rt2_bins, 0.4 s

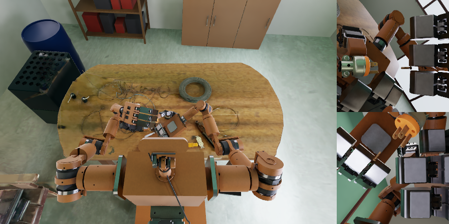R 418 82 200, -6 54 84, 95 -23 21, 15, tips -139 -54 128, -139 -96 119, -87 -100 114, -68 -126 102. L 361 112 245, 15 -62 -77, 25 -73 64, 35, tips -134 62 126, -131 103 124, -106 129 121, -81 153 114. Camera -196 -31 1283, 53 3 -85, 1 -100 -3

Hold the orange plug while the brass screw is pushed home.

0 129 128 128 129 134 125 225 128 128 128 128 128 128 128 128 128 128 128 128 129 126 126 128 128 128 184 128 128 128 128 128 128 128 128 128 128 128 128
